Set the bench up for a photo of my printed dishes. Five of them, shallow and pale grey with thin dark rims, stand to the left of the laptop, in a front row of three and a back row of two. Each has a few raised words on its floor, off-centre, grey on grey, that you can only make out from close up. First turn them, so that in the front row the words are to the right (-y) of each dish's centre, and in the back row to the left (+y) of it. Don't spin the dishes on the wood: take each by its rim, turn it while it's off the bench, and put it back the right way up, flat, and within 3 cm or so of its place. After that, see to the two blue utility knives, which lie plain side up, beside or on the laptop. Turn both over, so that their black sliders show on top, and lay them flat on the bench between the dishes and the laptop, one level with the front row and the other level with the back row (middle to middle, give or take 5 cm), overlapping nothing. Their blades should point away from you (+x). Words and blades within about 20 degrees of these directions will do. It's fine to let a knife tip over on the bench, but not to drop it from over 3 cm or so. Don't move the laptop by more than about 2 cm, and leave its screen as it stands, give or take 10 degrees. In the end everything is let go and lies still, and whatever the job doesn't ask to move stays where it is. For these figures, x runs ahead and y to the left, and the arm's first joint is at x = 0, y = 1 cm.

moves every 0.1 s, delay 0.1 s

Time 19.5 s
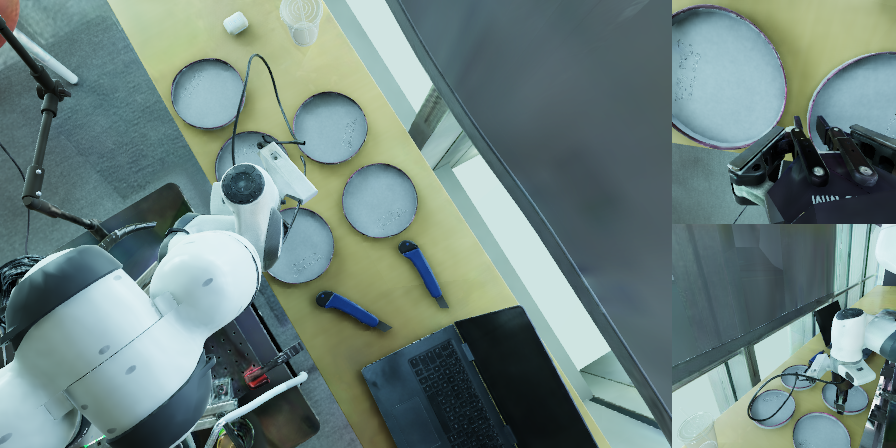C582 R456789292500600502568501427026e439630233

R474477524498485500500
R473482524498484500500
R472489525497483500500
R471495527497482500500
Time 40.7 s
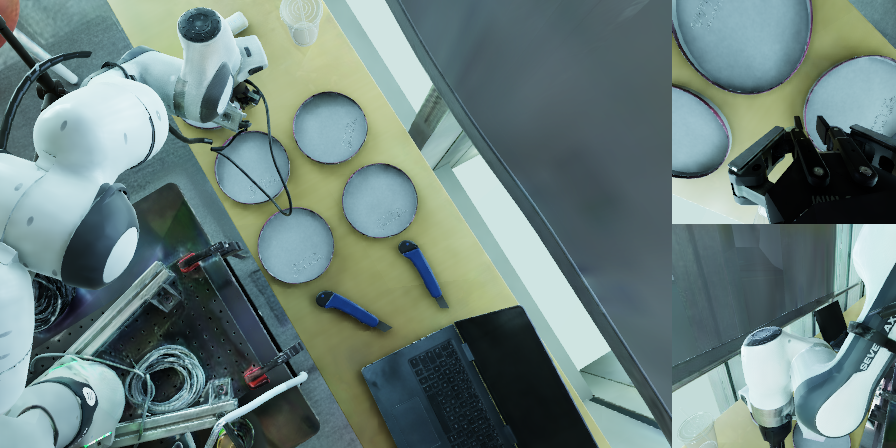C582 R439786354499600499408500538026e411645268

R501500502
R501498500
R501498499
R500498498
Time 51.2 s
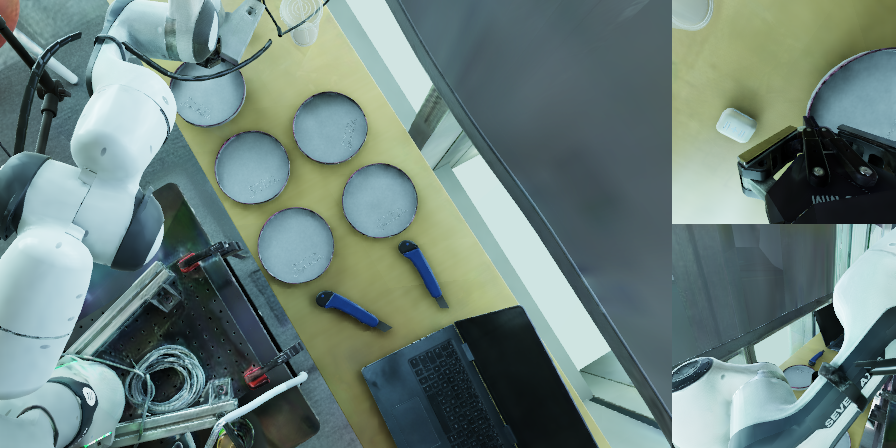C582 R427787382500600499470499405003e407675274

R473503507500469500497
R473503506500470500498
R473502504500470500497
R472502502500469500498
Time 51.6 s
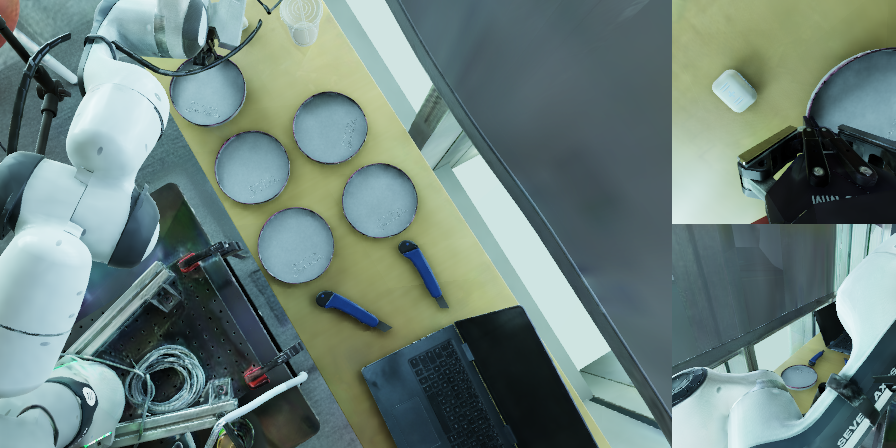C582 R421787384500600499497499400003e405676274

R471502498500469500497
R471502496500469500497
R471501494500468500497
R472498493501468501497
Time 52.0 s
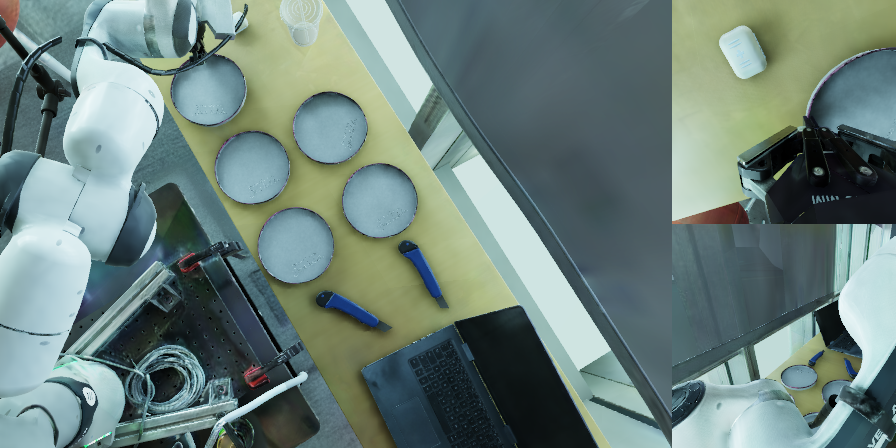C582 R416789384501600499525499403003e405675275

R472496491501468501498
R474494489501469501497
R476495488501471501497
R478496487501474501497
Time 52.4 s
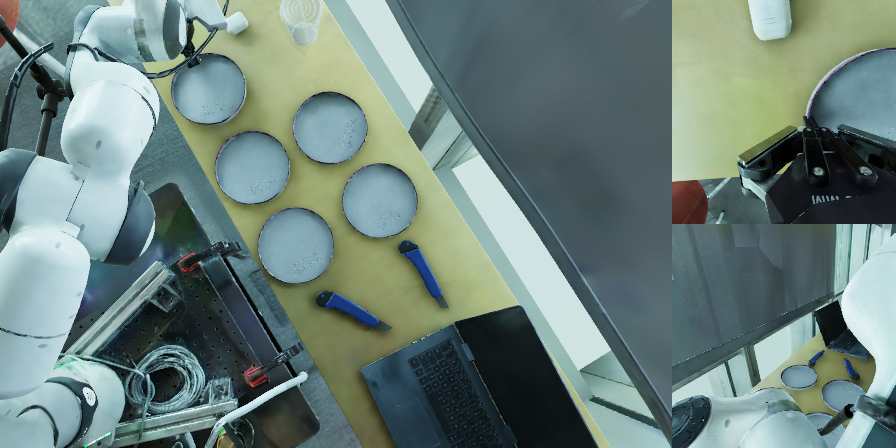C582 R410789382501600499551499414003e405673275

R482501488500480501497
R485504490500485501497
R488504493501489501497
R489505495501492501497
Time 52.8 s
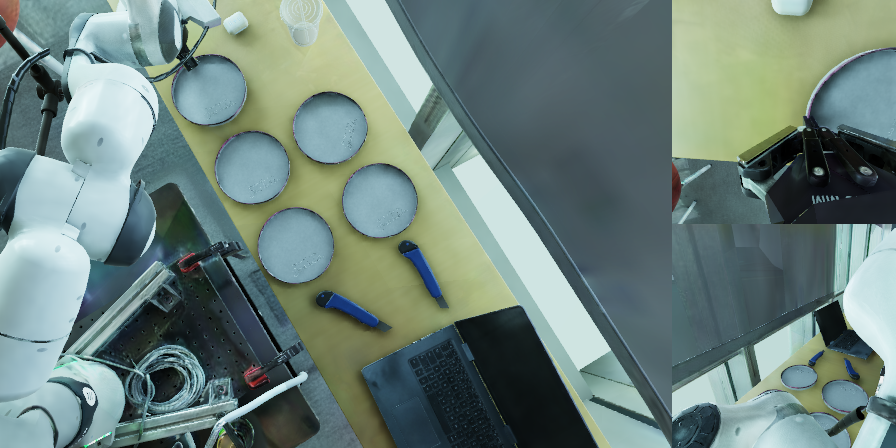C582 R408791380501600498562498422003e406671274

R490506497502494501497
R491507498502495501497
R491506499502495501497
R492507499502495501498
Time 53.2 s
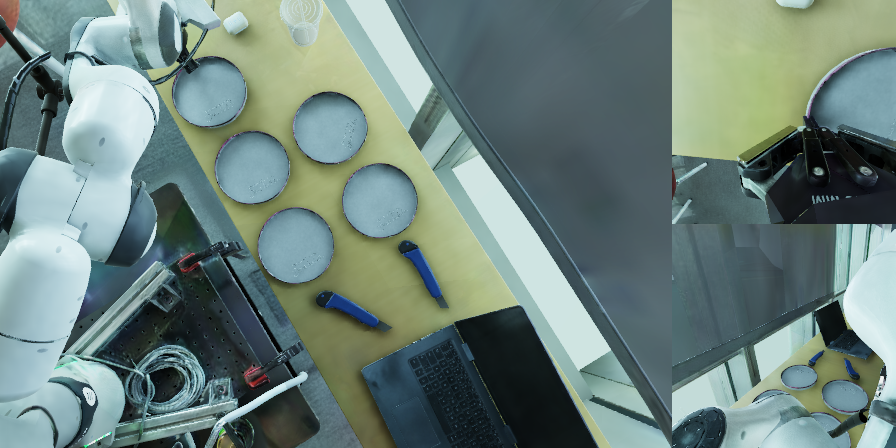C582 R407792379501600498563498422003e407671274

R492507500502495501498
R492507500502496501497
R492506501502496501497
R492505501502496500497
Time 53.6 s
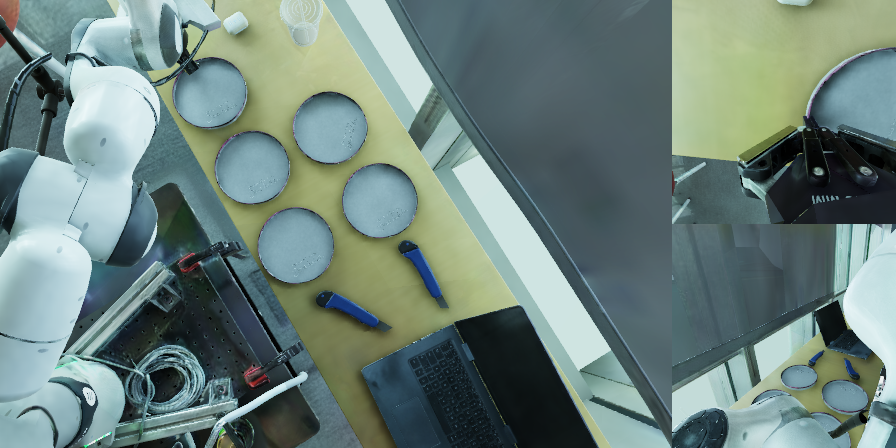C582 R407792379501600498564498423003e407671274

R492505501502496500498
R492505501502496500497
R493504500501497500498
R495503500
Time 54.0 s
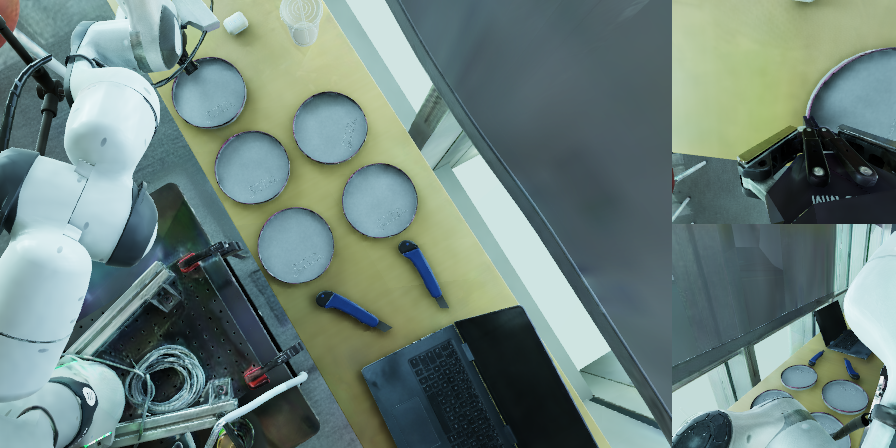C582 R406794379500600500565500424003e407671274

R497501500
R498499501
hold
R500498500
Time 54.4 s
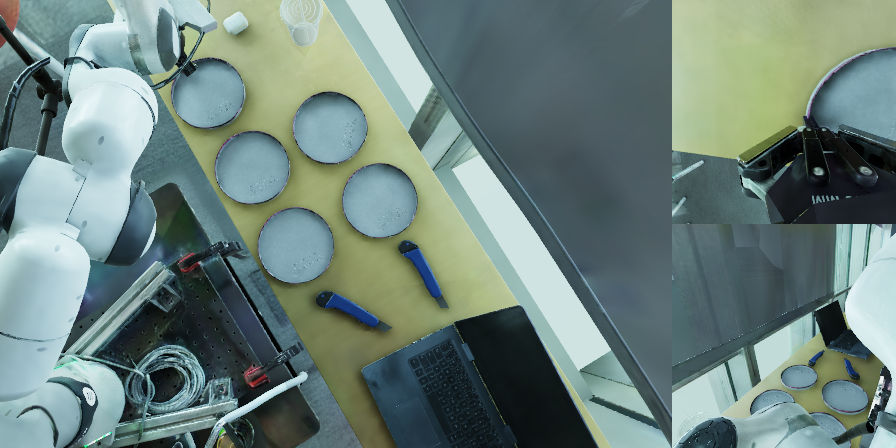C582 R405794379501600500566500425003e406671274

R501498500
R501498500
R501498500
R500498500
R500498501
R500498501
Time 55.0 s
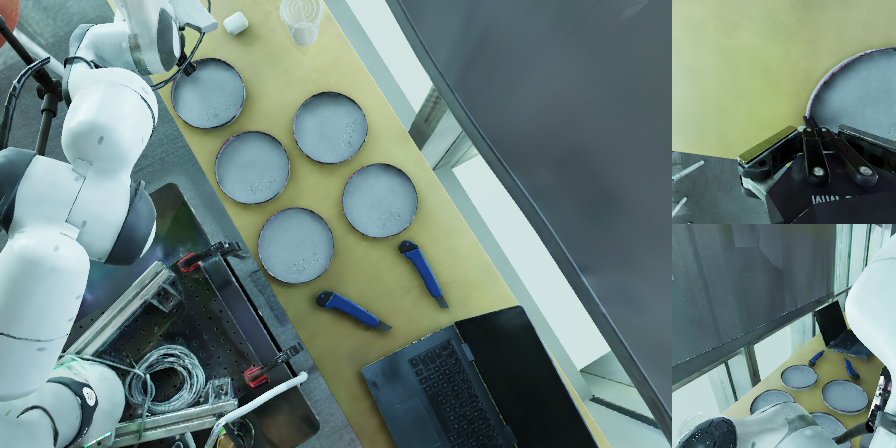C582 R405794379500600500566500425003e406671274

R500498501
hold
hold
hold
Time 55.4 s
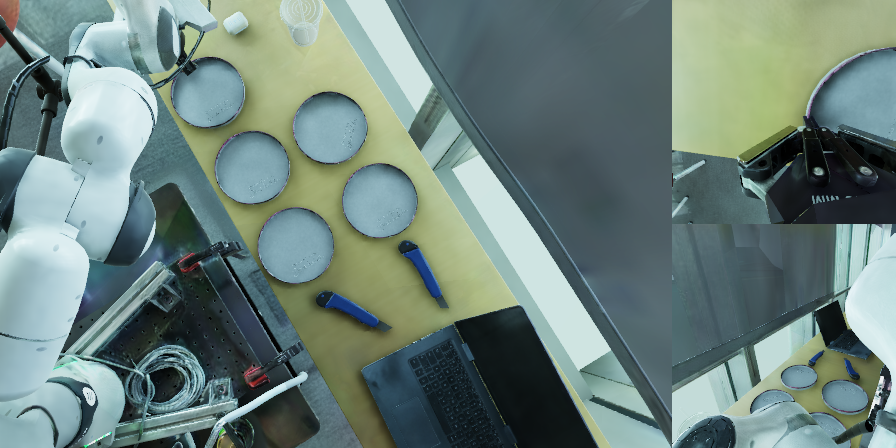C582 R405794379500600500566500425003e406671274

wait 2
R500500499499500500524
R500499499499500500524
R500494498499500500522
R500490498499500500513
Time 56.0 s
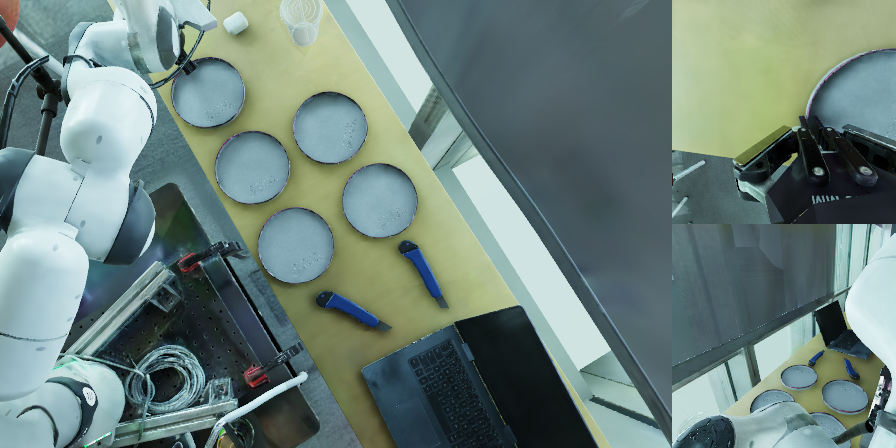C582 R405793380500600500566500425022e406671274

R503483496499503500500
R505478493499506501500
R510478488499513501500
R516480483499519501500
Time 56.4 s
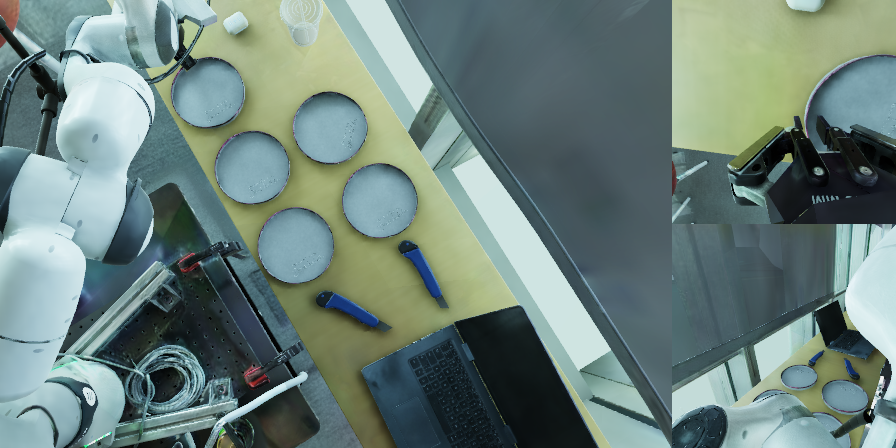C582 R406789381501600501564500423027e406669274

R521486479499524500500
R522491477499527500500
R522494477499528501500
R520496479500528501500
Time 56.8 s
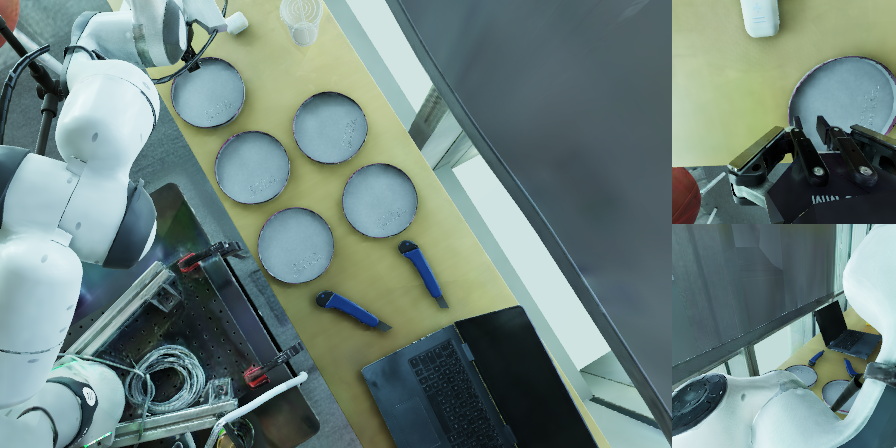C582 R413784377501600499546499411027e409663272

R520497480501528501500
R520497481502529501500
R519497482502529501500
R519497482502529500500
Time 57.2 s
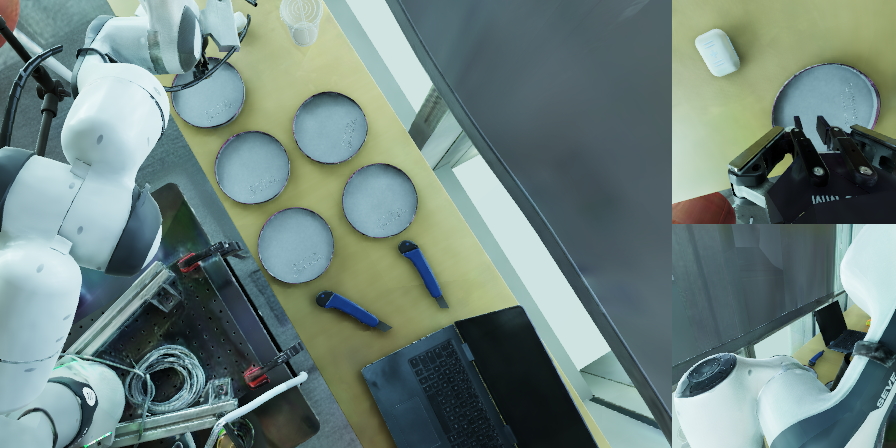C582 R421783373501600498520498402027e413659271

R519497482501529500500
R518497482501529500500
R518498482502528501500
R518498483502528501500
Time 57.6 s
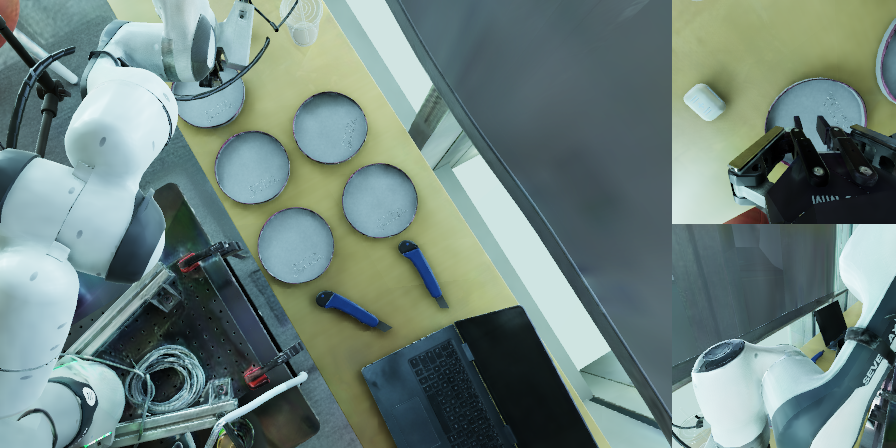C582 R430782369501600498488498401027e415655269

R519499482502529501500
R519500482502529500500
R518500482502529500500
R517501483501528500500
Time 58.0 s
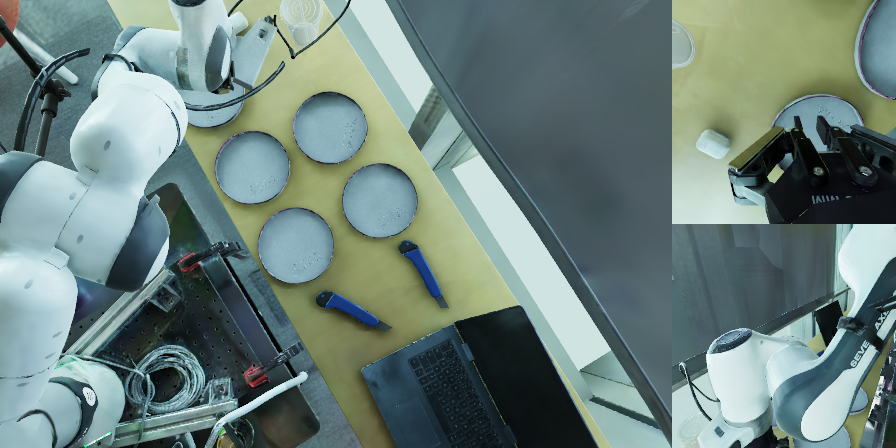C582 R437782365501600498464499407027e417653267

R517501483501528501500
R517501483502528501500
R517502483502528501500
R518503483502529500500
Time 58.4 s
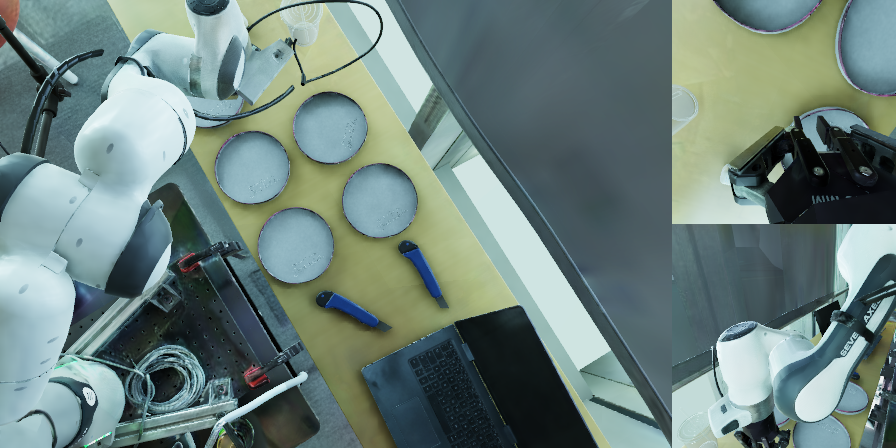C582 R444782361500600498440499420027e419651266

R517503483501529500500
R517503483501528500500
R516504484501528500500
R517505484502528501500
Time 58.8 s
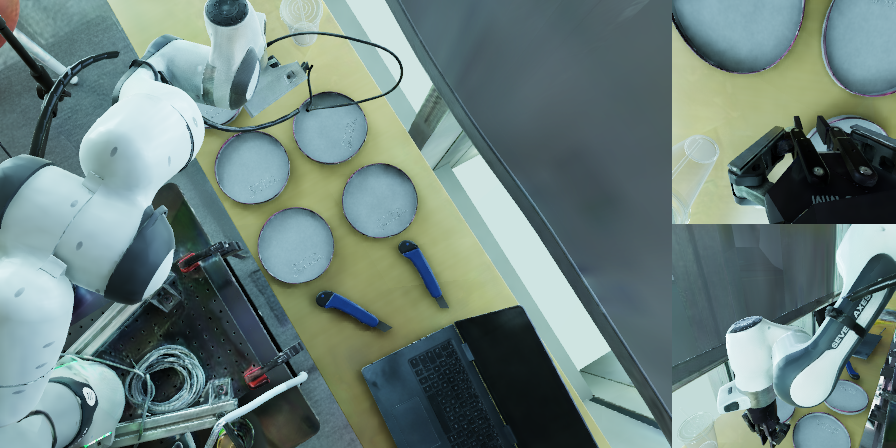C582 R453782357501600498418499443027e420650264

R517505483502529501500
R517506483502529501500
R517507483501528500500
R516507483501528500500
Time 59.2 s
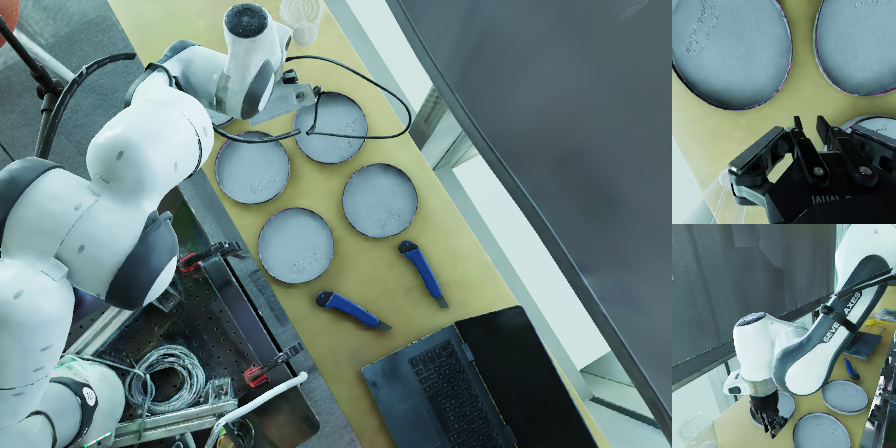C582 R460783353500600499405500468027e422650263

R508506488501520500500
R507506489501519500500
R506506489501518501500
R506507489501517501500
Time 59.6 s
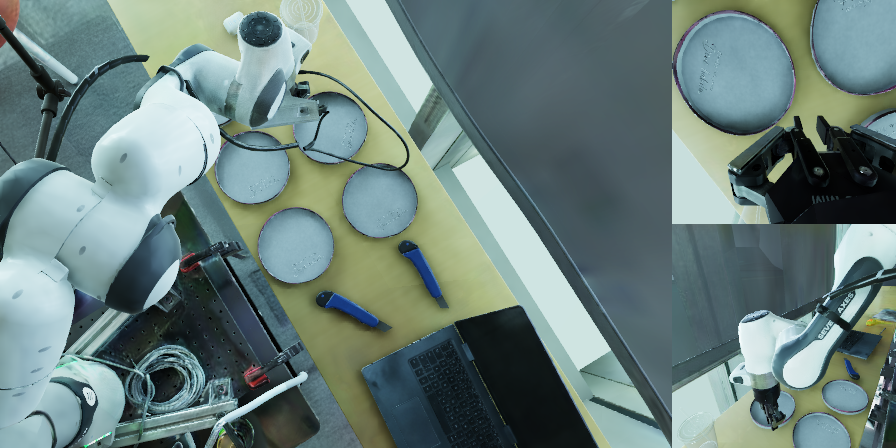C582 R465783350500600499401500488027e423650263

R504507491501513501500
R503507492501512500500
R502507493501511500500
R502507493501511500500
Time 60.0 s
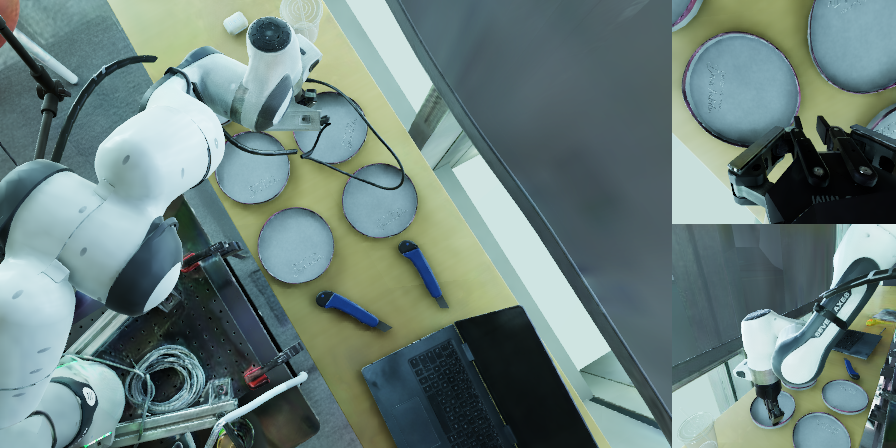C582 R468784348500600499400500500027e423650262

R502508493501511500500
R501508493501510500500
R501508494501509501500
R498508495501507501500
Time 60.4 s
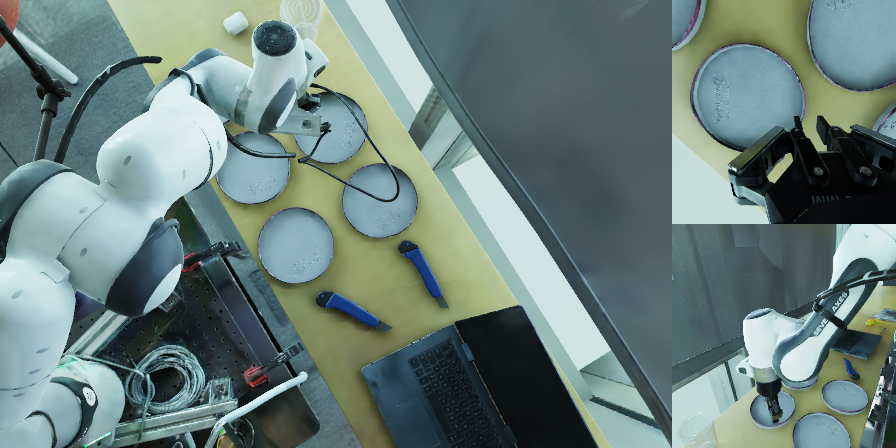C582 R470784347500600499400500507027e423650262

R496508496501505501500
R495508497501503500500
R495508497
R495508497
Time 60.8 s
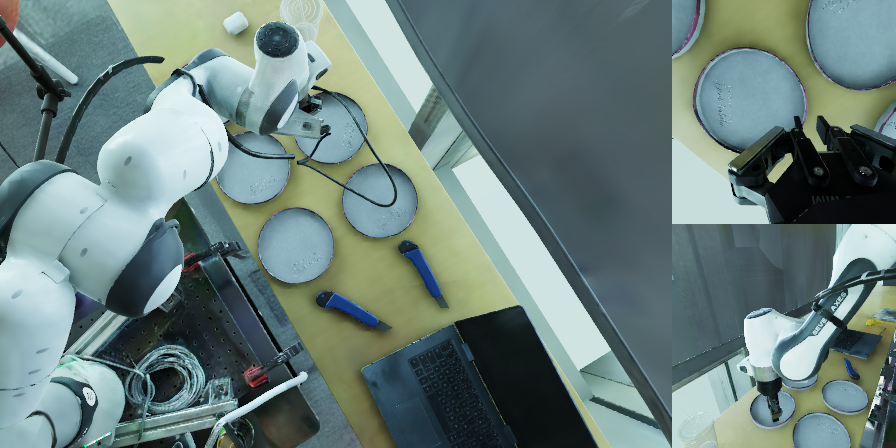C582 R471784347500600499401500511027e423650262

R495507497
R496505498
R498503499
hold
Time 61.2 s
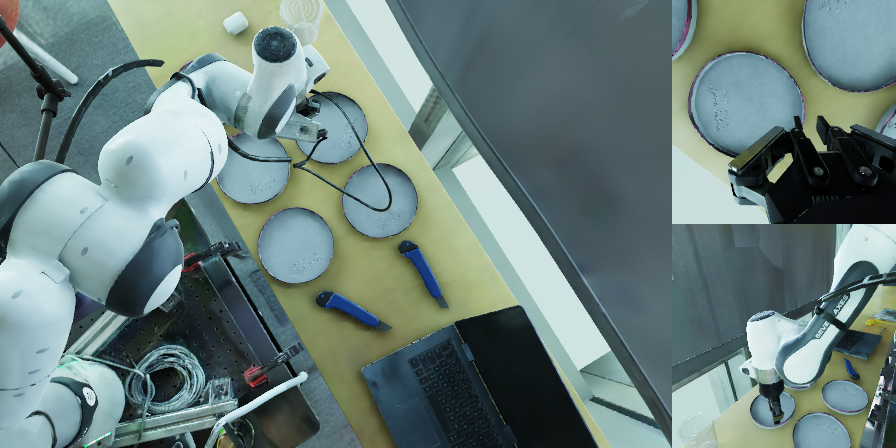C582 R470786346500600500401500513027e424650262

hold
hold
hold
hold
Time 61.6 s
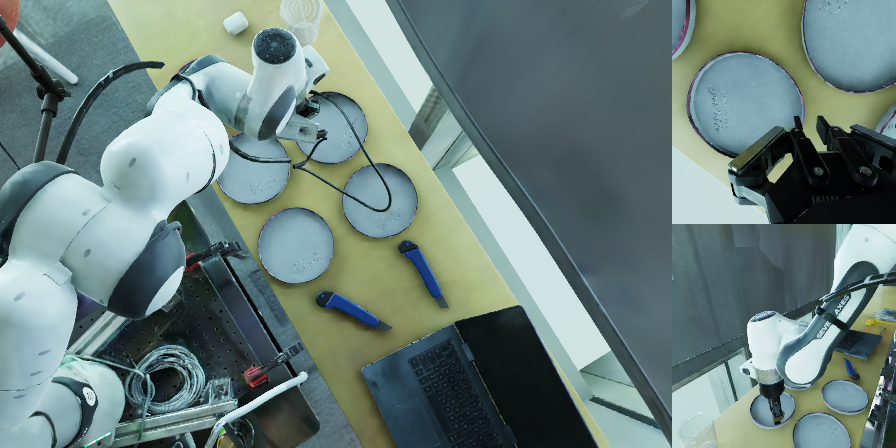C582 R470786346500600500401500512027e424650262

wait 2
R500502500
R500504500
R500510500
R500516500
R501522500
R501525501
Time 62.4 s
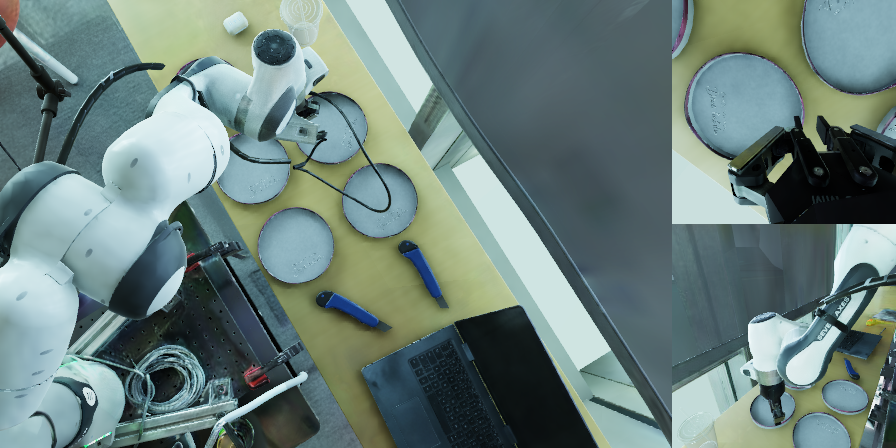C582 R469787345500600499401500512027e424651262

R503521502
R505517504
R506511505
R506506506
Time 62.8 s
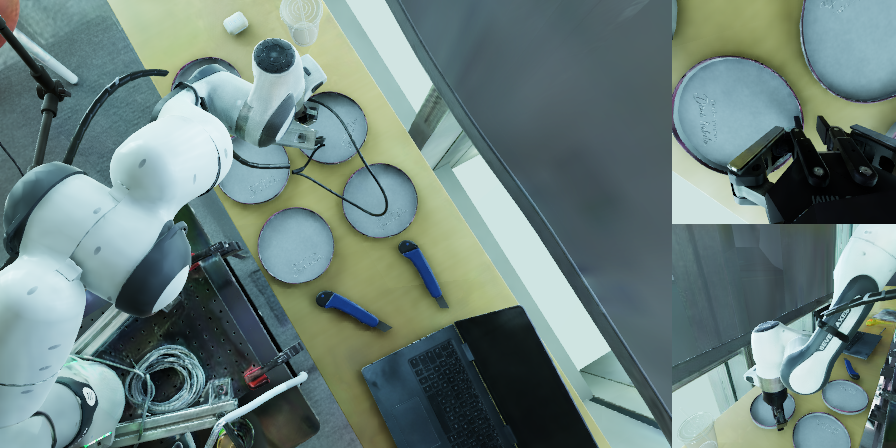C582 R468793344499600499401499512027e425654262

R506504505
R505504505
R505504504
R505504504
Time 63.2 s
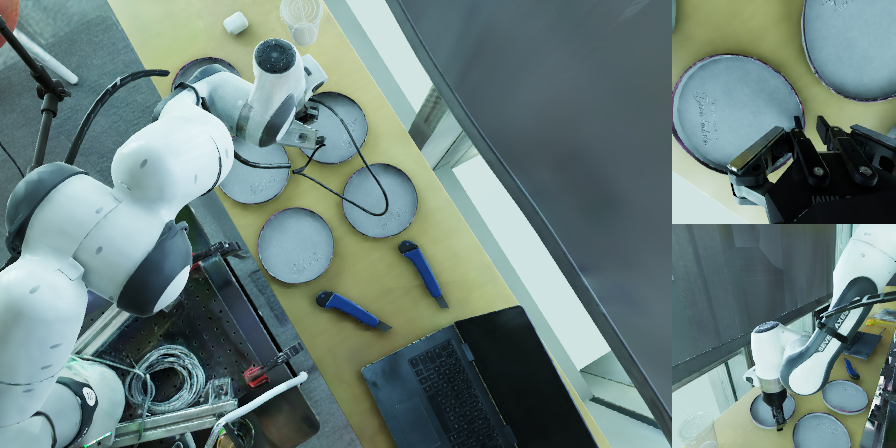C582 R469793345499600500401500512027e425655263

R504504503500500500473
R503504502500500500473
R502502501499500500477
R501501500499500500486
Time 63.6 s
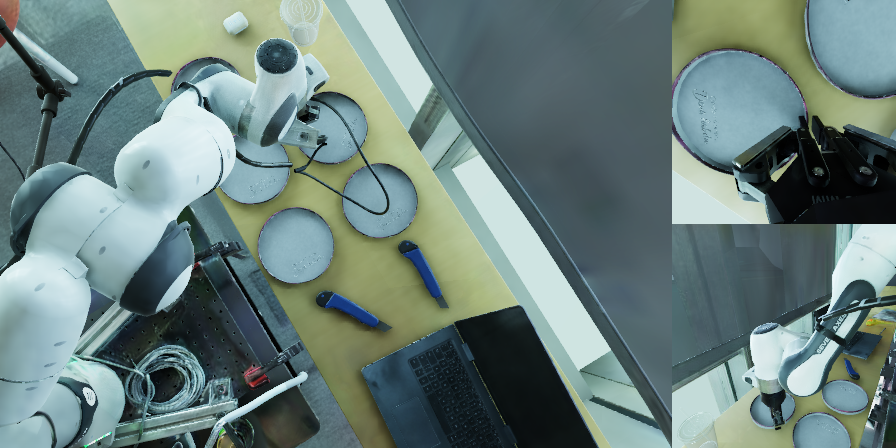C582 R470794346500600500401500513010e425656263

R500499499499500500495
R499499498
R499499497
R499499497
R499499498
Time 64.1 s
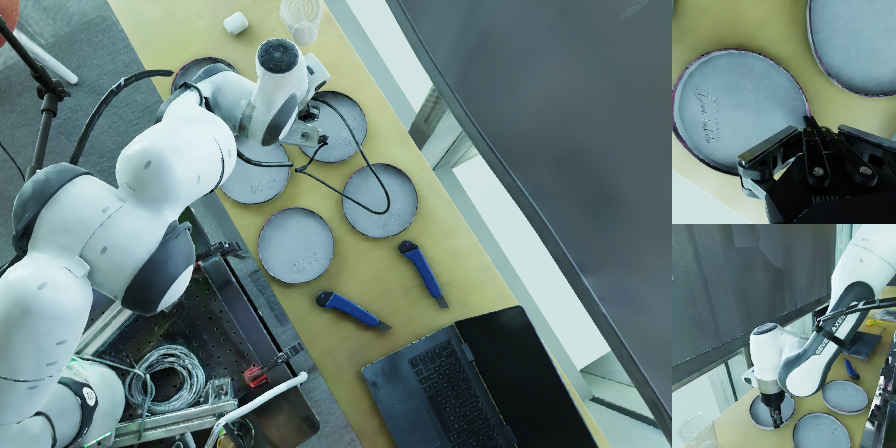C582 R470794346500600500401500513002e425657263

R499499498
R499499498
R499499499
R499493499
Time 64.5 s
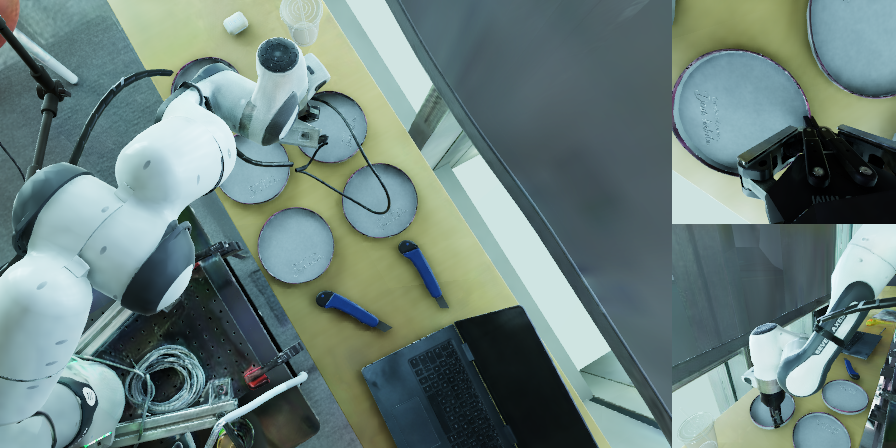C582 R470794346500600500401500513002e425657263

R499487499
R499481499
R499476499
R498478499
R497482498
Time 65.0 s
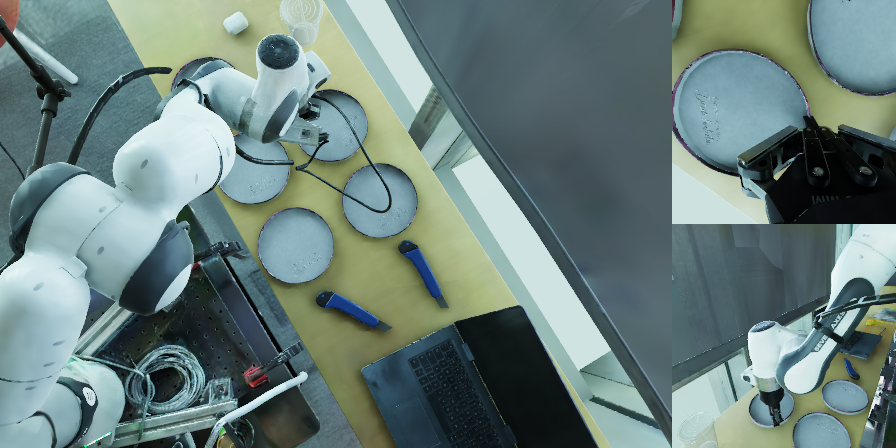C582 R471792346500600499401500513002e425656263

R495488496
R495491496
R495493495
R495492496
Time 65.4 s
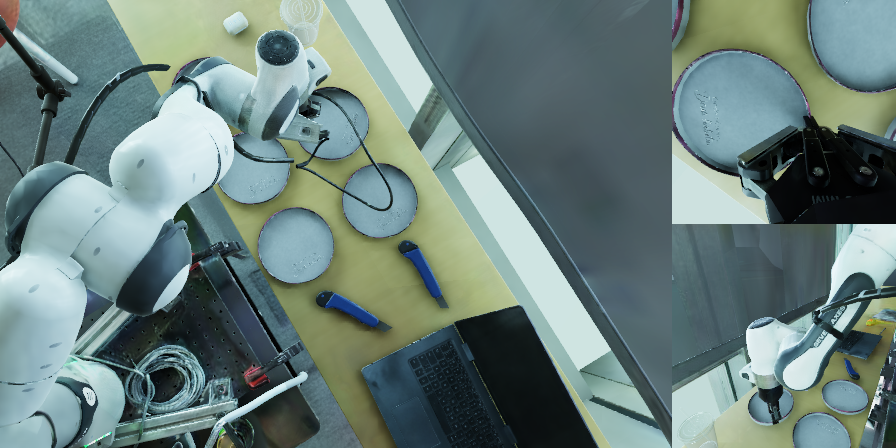C582 R471790346500600499401500512002e424654263

R496492497
R498493499
R499496500
hold
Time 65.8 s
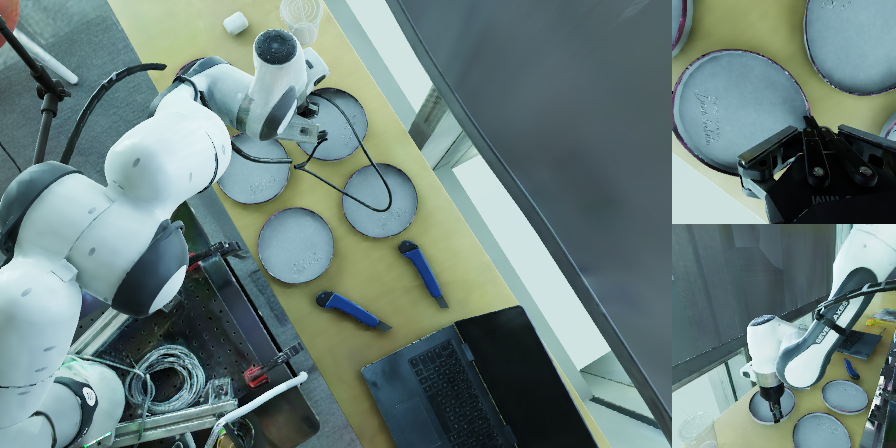C582 R470788345500600499401500512002e424652262

hold
R500503502
R501502502
R501502503
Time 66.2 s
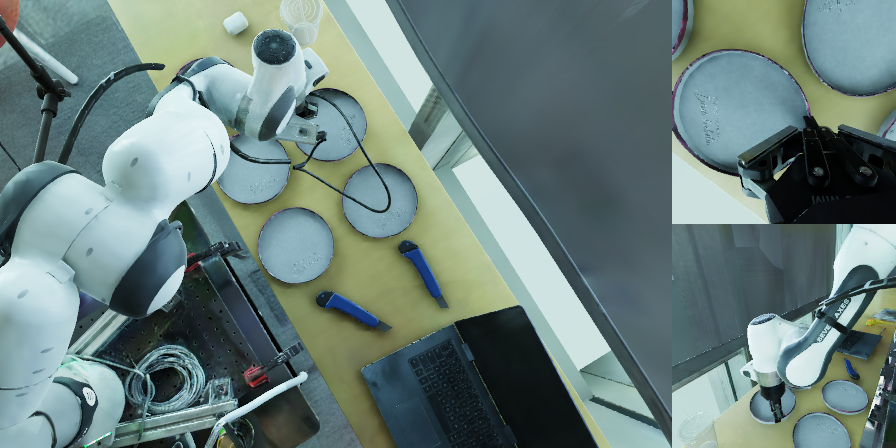C582 R469788345500600499401500512002e424651262

R501502502
R501502502
R501502501
R501502501
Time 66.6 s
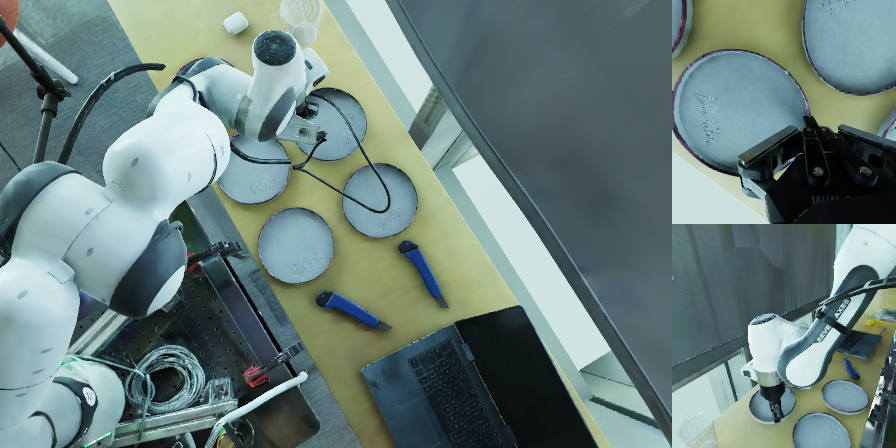C582 R470788345500600499401500513002e424651262

R500502501
R500502501
R500502502
R500502502
R500502502
R500501502
R500501502
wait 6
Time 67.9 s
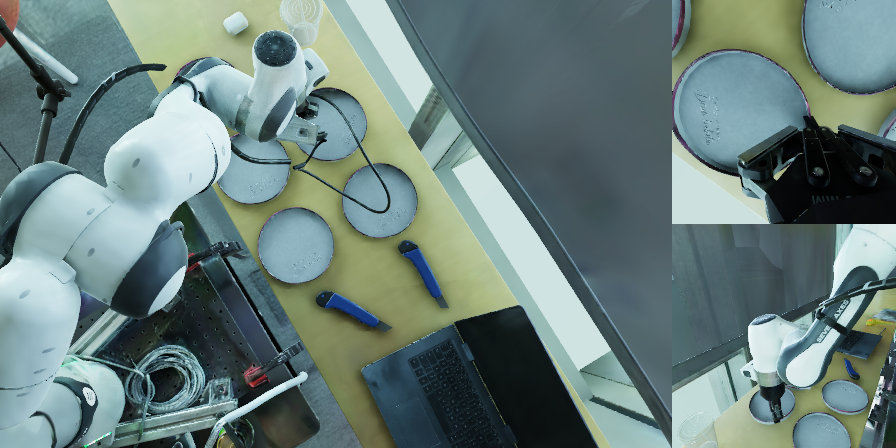C582 R470788345500600500401500513002e424652262

hold
R500500498500498500498
R500500496500495500498
R500500492500490500498
